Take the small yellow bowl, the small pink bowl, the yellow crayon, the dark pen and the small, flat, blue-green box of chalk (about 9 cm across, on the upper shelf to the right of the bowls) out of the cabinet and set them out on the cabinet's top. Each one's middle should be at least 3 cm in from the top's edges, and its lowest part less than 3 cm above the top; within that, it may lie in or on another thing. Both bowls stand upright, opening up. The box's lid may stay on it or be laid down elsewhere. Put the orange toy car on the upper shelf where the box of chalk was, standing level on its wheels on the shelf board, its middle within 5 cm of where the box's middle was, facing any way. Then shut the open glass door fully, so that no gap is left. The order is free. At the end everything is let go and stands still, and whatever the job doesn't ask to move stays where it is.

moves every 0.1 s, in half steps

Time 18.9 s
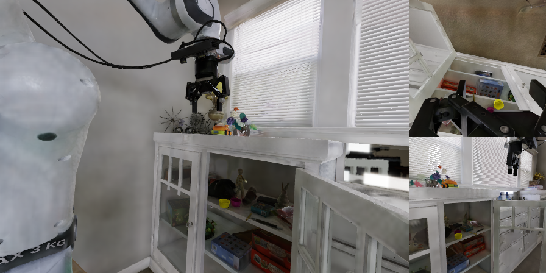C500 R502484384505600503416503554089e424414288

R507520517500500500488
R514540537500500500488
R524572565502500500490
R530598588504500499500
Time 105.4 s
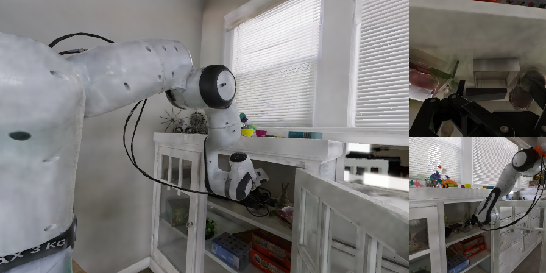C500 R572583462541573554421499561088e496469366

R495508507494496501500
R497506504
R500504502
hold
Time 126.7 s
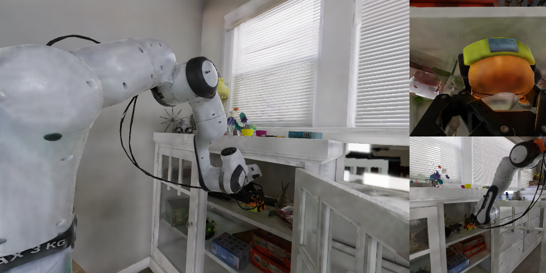C500 R570579462547574547430500571072e484464374

R572540565505496495490
R556546552505496495490
R546548542505496495490
R534540528505496497490
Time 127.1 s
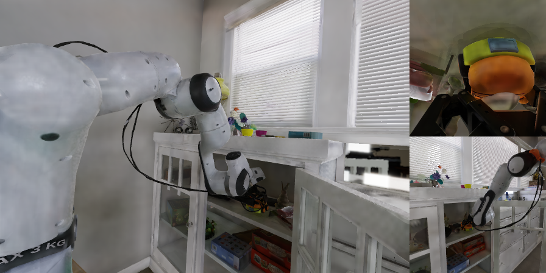C500 R576584468548574548429500571072e487474375

R527530519505496497490
R522518512
R521510508
R517508505
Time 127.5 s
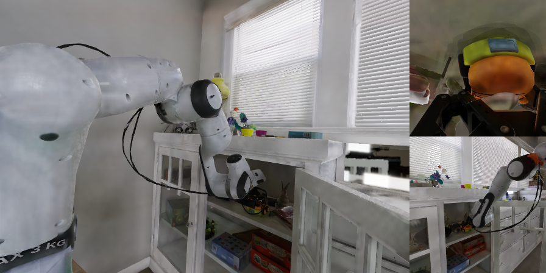C500 R577586470548573548429500571072e488478375

R515508505
R514510502
R510510500
R504506501
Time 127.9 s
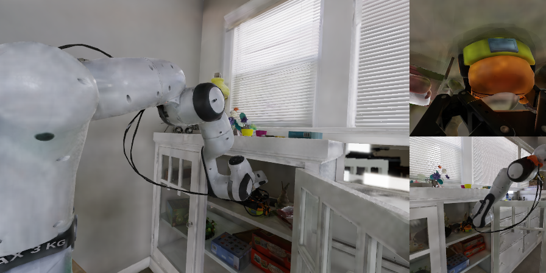C500 R579587470548573549429500570072e490479374

hold
R495498505
R495496503
R496496501
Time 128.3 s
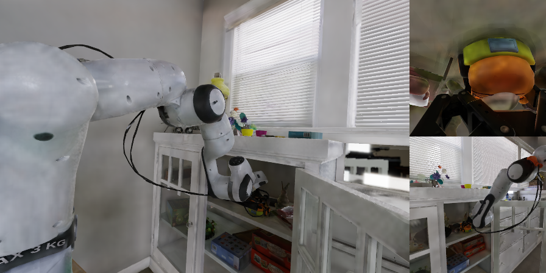C500 R579587470548572550428500569072e490480374

hold
hold
hold
hold
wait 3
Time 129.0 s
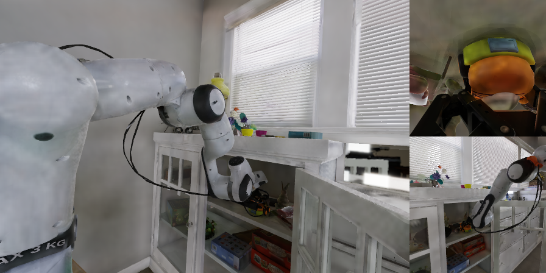C500 R579587471548572550428500569072e490480374

R499500496
R501500494
R501500494
R499500496
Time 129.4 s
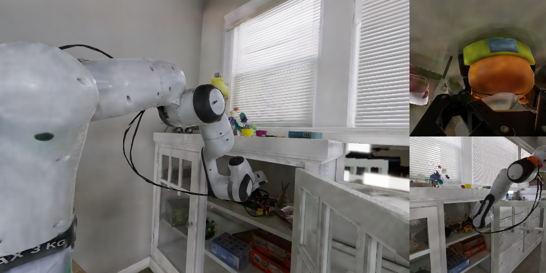C500 R579587470548572550428500569072e490480374

hold
hold
hold
hold
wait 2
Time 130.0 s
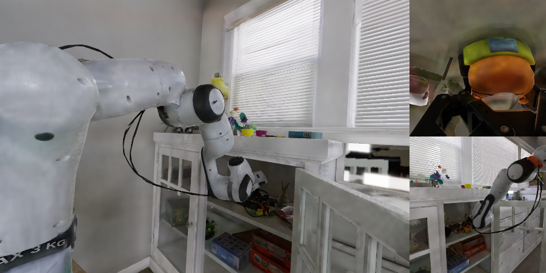C500 R579587470548572550428500569072e490480374

R500498498500502502517
R500498498500502502517
R500498498500502502517
R500500498500502502512
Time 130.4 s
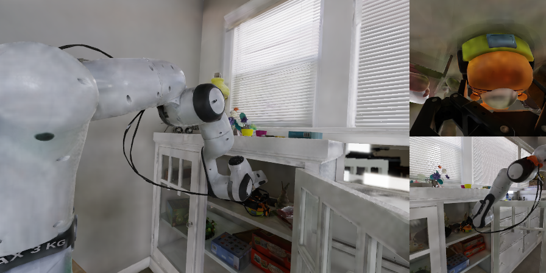C500 R579586470548572550428500569087e490480374

R498504498
R498508498
R498508498
R498506500
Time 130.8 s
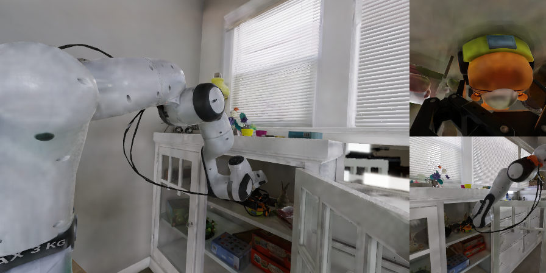C500 R579586470548572550428500570089e490479374

R500504502
hold
hold
hold
R498486498
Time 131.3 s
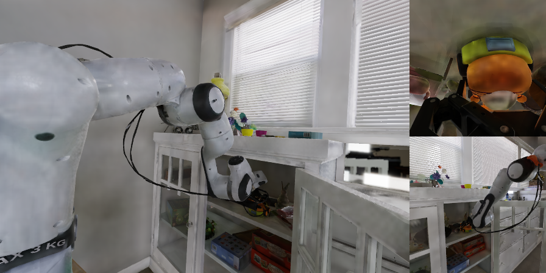C500 R578587470548572550428500570089e490479374

R495472493
R481462479
R466458464
R441460439
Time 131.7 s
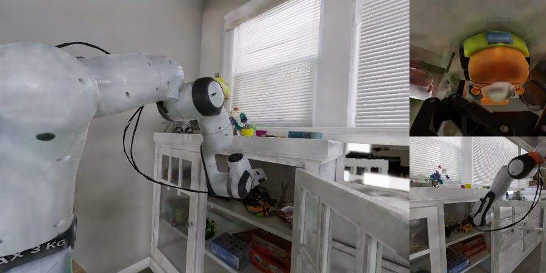C500 R577583468548572549429500570089e489474374

R420464420
R415460392499502506500
R416452374496506511500
R437424354492516521500
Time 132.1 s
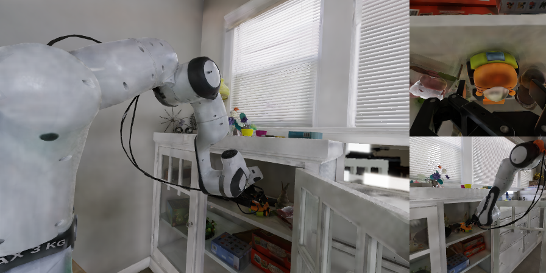C500 R568580455547574547430499572089e485461371

R458398343491522527500
R475380338488528534500
R483370337487530538500
R486366343487532540500
